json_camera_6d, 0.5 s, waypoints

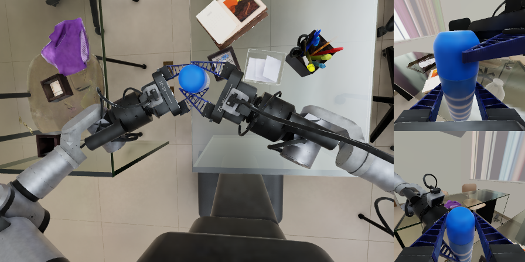R -18 -120 520, -90 -44 4, 42 -89 -19, 62. L 8 -136 598, 89 -45 -6, 45 89 11, 65. Camera 757, -16 13 -98
{"right": {"position": [-0.018, -0.120, 0.520], "rotation": [-0.120, 0.157, -0.980, 0.420, -0.887, -0.194], "gripper": 0.062}, "left": {"position": [0.008, -0.136, 0.598], "rotation": [-0.006, 0.130, -0.991, 0.451, 0.885, 0.114], "gripper": 0.065}}

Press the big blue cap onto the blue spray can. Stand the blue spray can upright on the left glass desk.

{"right": {"position": [-0.017, -0.121, 0.527], "rotation": [-0.114, 0.161, -0.980, 0.419, -0.887, -0.195], "gripper": 0.021}, "left": {"position": [0.007, -0.137, 0.597], "rotation": [-0.011, 0.136, -0.991, 0.451, 0.885, 0.116], "gripper": 0.024}}
